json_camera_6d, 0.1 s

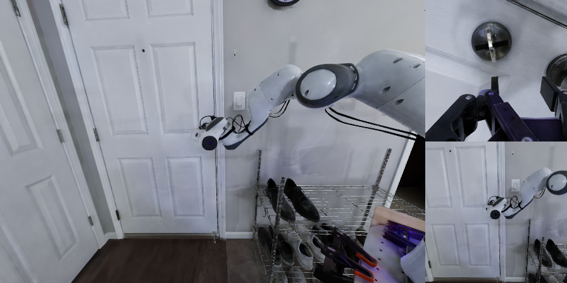R -59 -50 920, -14 -17 97, 41 89 22, 51. Camera 473, -4 -96 -27
{"arm": {"position": [-0.059, -0.050, 0.920], "rotation": [0.902, -0.428, 0.055, 0.407, 0.887, 0.218], "gripper": 0.051}}

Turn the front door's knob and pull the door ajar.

{"arm": {"position": [-0.049, 0.019, 0.925], "rotation": [0.976, -0.091, 0.195, 0.037, 0.963, 0.267], "gripper": 0.088}}
